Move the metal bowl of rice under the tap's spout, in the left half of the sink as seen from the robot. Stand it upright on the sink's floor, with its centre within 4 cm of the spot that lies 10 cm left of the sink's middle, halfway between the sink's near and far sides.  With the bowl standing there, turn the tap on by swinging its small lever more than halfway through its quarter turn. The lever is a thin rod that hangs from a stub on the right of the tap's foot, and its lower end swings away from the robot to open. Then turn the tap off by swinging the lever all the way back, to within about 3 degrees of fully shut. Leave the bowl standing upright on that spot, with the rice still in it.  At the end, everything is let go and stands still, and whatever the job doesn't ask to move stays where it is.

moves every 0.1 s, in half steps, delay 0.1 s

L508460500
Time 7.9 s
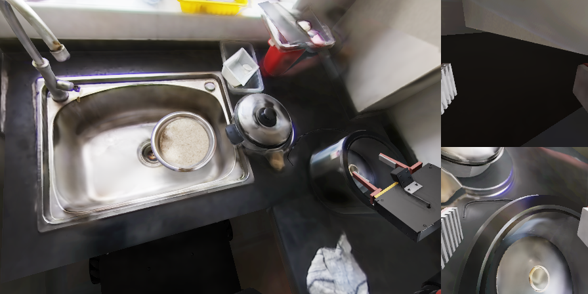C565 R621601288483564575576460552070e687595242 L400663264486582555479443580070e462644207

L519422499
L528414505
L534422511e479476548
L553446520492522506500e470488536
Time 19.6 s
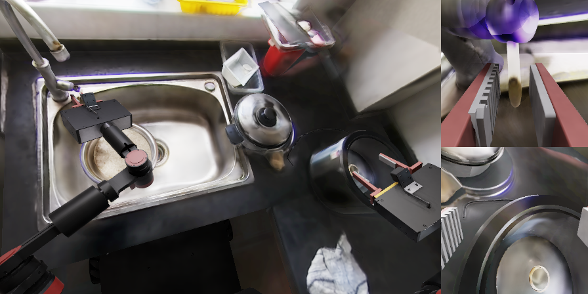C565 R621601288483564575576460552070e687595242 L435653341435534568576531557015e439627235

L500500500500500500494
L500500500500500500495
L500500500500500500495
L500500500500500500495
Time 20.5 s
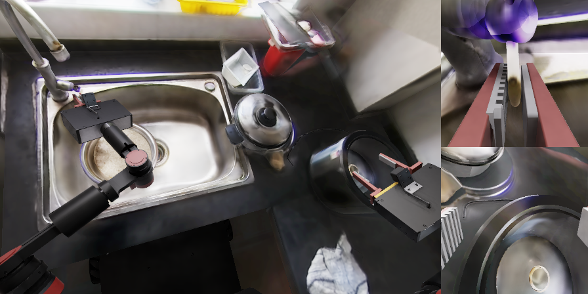C565 R621601288483564575576460552070e687595242 L435653341435534568576531557008e440627235

hold
hold
L500498506509496496500
L501494511519494491500
L501494513528494489500
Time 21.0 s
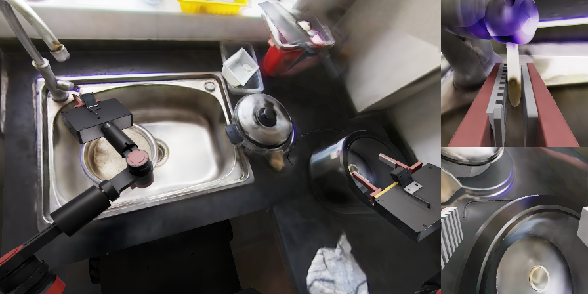C565 R621601288483564575576460552070e687595242 L435653342434532568575525561008e441627235

L498496514533492486500e524514486
L500494515535492484500e529512485
L503498513535494484500
L500496515535496484500
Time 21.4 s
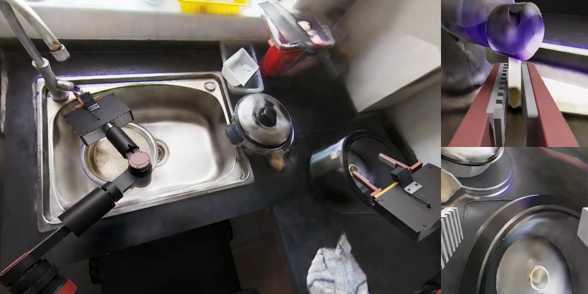C565 R621601288483564575576460552070e687595242 L435652345434521572573499568008e445628234

L498496516536496483500
L498498516530496481500
L498498514524496479500
L499498512520498480500
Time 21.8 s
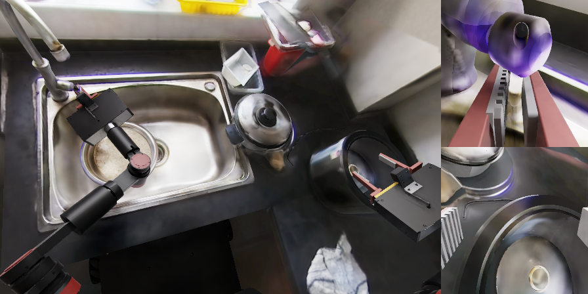C565 R621601288483564575576460552070e687595242 L434651348433513573569472567008e447626235

L499498512517498484500
L500502508509500490500
Le505504495
hold
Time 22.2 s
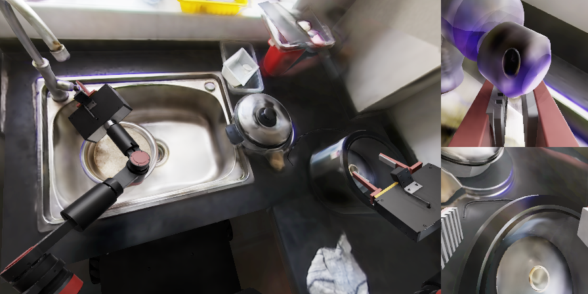C565 R621601288483564575576460552070e687595242 L434650349434512574566462565008e448624236

hold
hold
hold
L502500494489502512500
L504500486480502522500
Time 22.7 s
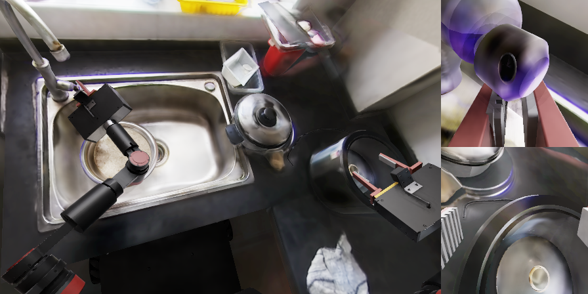C565 R621601288483564575576460552070e687595242 L434651349434513574568467566008e447626235

L505504483473504524500
L505502481467504524500
L501502480459506522500
L503502482455506521500
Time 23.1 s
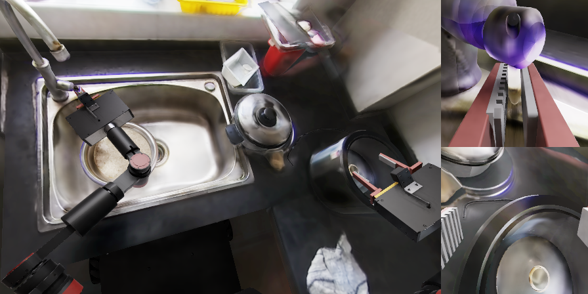C565 R621601288483564575576460552070e687595242 L435652345434521572574498568008e446629233

L501504482460508518500
L500502484465508516500
L500502485470508513500
L499502487472508513500
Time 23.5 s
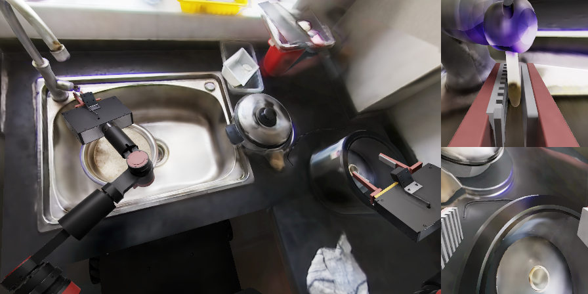C565 R621601288483564575576460552070e687595242 L435653342435532569576525560008e445631232

L500502492483504510500
L500500494492502506500
hold
hold
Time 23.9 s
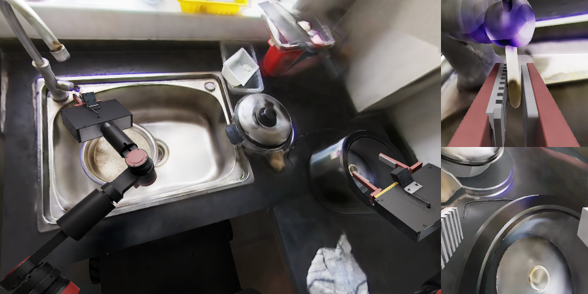C565 R621601288483564575576460552070e687595242 L435652341435534568576533556008e445631232

hold
hold
L500500500500500500514
L500500500500500500514
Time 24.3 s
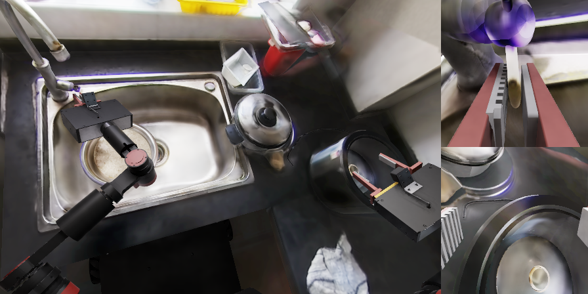C565 R621601288483564575576460552070e687595242 L435652341435534568576534556014e444631232

L500500500500500500508
hold
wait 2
L511494488502500499505
L520488478505498495505
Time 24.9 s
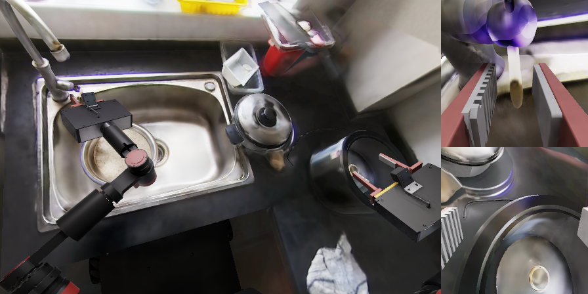C565 R621601288483564575576460552070e687595242 L436651340435534568576533556024e445631231

L532480471503498497512
L541470469501500498510
L538470473500500500518
L531474477500500500514
